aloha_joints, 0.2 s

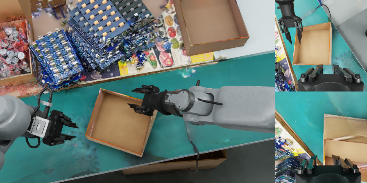R joints 23 53 -98 90 -107 11 -7, 552 -23 44, 44 49 -75, -87 45 -21, 43. L joints -2 -33 43 -99 -2 6 69, 448 162 153, 2 -41 -91, -87 44 -23, 26. Camera 176 33 1202, 32 -6 -94, -20 -98 0
[-0.033, -0.578, 0.754, -1.732, -0.037, 0.103, 1.209, 0.29, 0.404, 0.923, -1.703, 1.579, -1.862, 0.194, -0.115, 0.48]

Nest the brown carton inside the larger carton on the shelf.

[-0.033, -0.578, 0.754, -1.732, -0.037, 0.103, 1.209, 0.29, 0.388, 0.942, -1.698, 1.553, -1.857, 0.187, -0.109, 0.49]
